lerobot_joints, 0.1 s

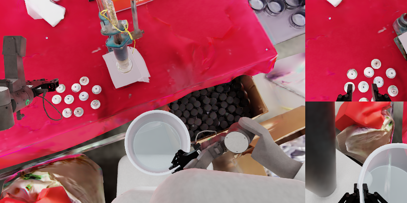R joints 8 42 -57 -99 -12 -14 58, 135 -5 -30, -36 68 -64, 81 57 16, 6. L joints 44 71 -30 -123 -99 46 30, 381 385 141, 55 -7 -83, -1 -100 8, 35. Camera 107 64 879, 28 1 -96, 2 -100 0
{"right_j1.pos": 8.1, "right_j2.pos": 42.0, "right_j3.pos": -57.2, "right_j4.pos": -99.3, "right_j5.pos": -12.2, "right_j6.pos": -13.6, "right_j7.pos": 57.9, "right_grip.pos": 8, "left_j1.pos": 43.9, "left_j2.pos": 70.9, "left_j3.pos": -30.1, "left_j4.pos": -123.4, "left_j5.pos": -98.5, "left_j6.pos": 46.0, "left_j7.pos": 30.3, "left_grip.pos": 50}

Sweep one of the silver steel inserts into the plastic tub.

{"right_j1.pos": 8.6, "right_j2.pos": 39.5, "right_j3.pos": -58.3, "right_j4.pos": -97.4, "right_j5.pos": -13.3, "right_j6.pos": -13.5, "right_j7.pos": 57.9, "right_grip.pos": 0, "left_j1.pos": 43.2, "left_j2.pos": 72.4, "left_j3.pos": -28.4, "left_j4.pos": -123.5, "left_j5.pos": -101.3, "left_j6.pos": 44.7, "left_j7.pos": 33.3, "left_grip.pos": 49}
